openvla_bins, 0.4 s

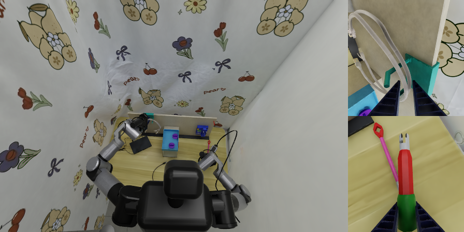R 271 332 1374, 23 12 97, 85 47 -26, 26. L -186 23 1299, 20 -22 95, 6 -97 -24, 22. Camera 1413, 2 -52 -85

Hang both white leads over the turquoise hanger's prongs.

90 133 133 125 135 143 0 128 128 128 128 128 128 53
